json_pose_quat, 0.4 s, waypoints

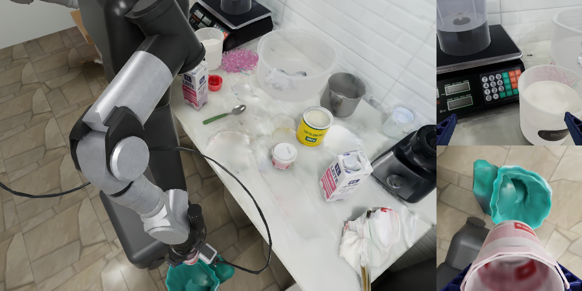R -164 -463 -88, 4 -11 -99, -91 -41 0, 75. L 243 315 215, 94 -25 -25, -26 -97 1, 103. Camera -211 -710 858, 31 47 -82, 83 -55 0
{"right": {"position": [-0.164, -0.463, -0.088], "rotation": [0.034, 0.837, -0.544, 0.049], "gripper": 0.075}, "left": {"position": [0.243, 0.315, 0.215], "rotation": [0.084, 0.783, -0.100, 0.608], "gripper": 0.103}}

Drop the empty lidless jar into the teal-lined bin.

{"right": {"position": [-0.184, -0.468, -0.192], "rotation": [0.065, 0.756, -0.646, 0.076], "gripper": 0.033}}
